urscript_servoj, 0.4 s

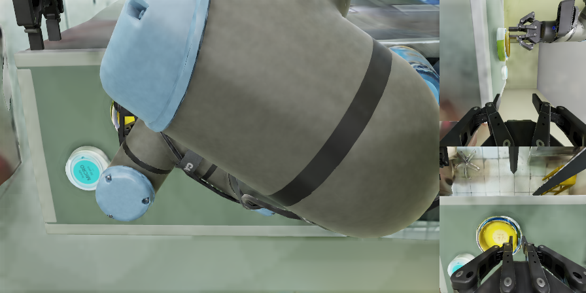R joints -260 -125 -114 -29 90 144, -565 -272 -73, 0 0 -100, 71 -70 0, 24. L joints 128 -173 -98 91 96 -90, -600 -29 -63, -71 -71 0, 0 0 100, 74. Camera -188 -180 852, -34 -20 -92, 67 -74 -9
servoj([-4.5380, -2.1881, -1.9894, -0.5082, 1.5753, 2.5208]) # right
rq_move(186) # right
servoj([2.2336, -3.0209, -1.7173, 1.5821, 1.6685, -1.5716]) # left
rq_move(38) # left

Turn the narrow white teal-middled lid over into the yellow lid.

servoj([-4.5376, -2.1494, -1.9880, -0.5483, 1.5753, 2.5211]) # right
